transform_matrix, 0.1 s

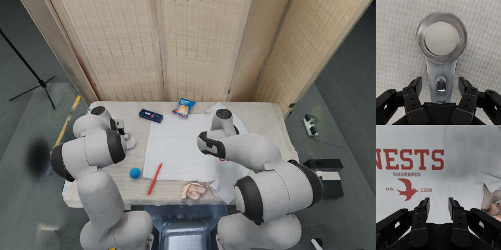R 434 -167 156, 0 0 -100, -100 0 0, 32. L 522 426 61, 0 0 -100, -96 -29 0, 60. Camera -93 2 1200, 55 -2 -84, -1 -100 1
right matrix: -0.004 -1.000 0.001 0.434 -1.000 0.004 0.000 -0.167 0.000 -0.001 -1.000 0.156; gripper: 0.032
left matrix: 0.285 -0.958 0.003 0.522 -0.958 -0.285 0.002 0.426 -0.001 -0.003 -1.000 0.061; gripper: 0.060

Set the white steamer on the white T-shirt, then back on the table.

right matrix: -0.005 -1.000 -0.002 0.434 -1.000 0.005 -0.001 -0.167 0.001 0.002 -1.000 0.155; gripper: 0.073
left matrix: 0.286 -0.958 0.001 0.521 -0.958 -0.286 0.002 0.425 -0.002 -0.002 -1.000 0.080; gripper: 0.085
